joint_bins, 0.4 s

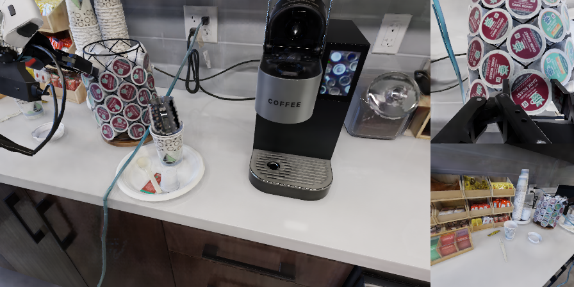R joints -1 -1 -11 -159 -7 212 3, 554 -91 241, 79 -10 -61, 13 99 1, 50. Camera 68 -574 471, 76 24 -60, 30 -95 -1

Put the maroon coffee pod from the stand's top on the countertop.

128 128 128 128 128 128 128 27
